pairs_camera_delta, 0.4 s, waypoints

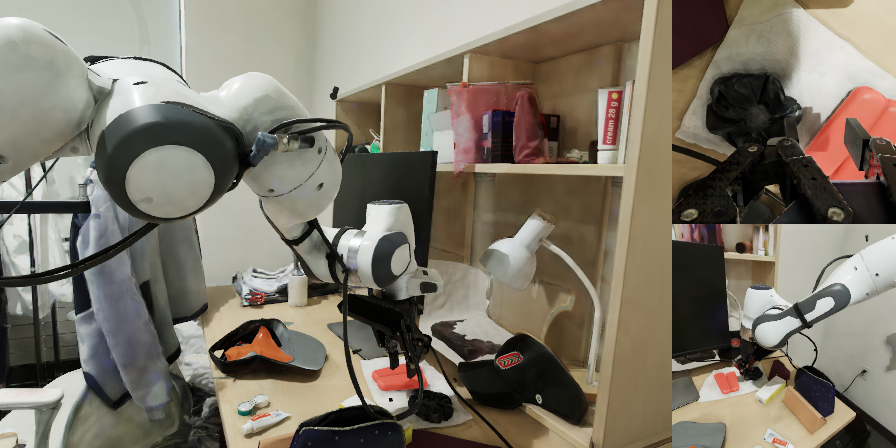R 136 290 815, 13 96 27, -66 -12 75, 40. Camera 472, 2 -99 -14

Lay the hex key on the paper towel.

position x=-189 y=-15 z=+7 rotation rx=-1.8 ry=+13.1 rz=+5.0 grip=+1
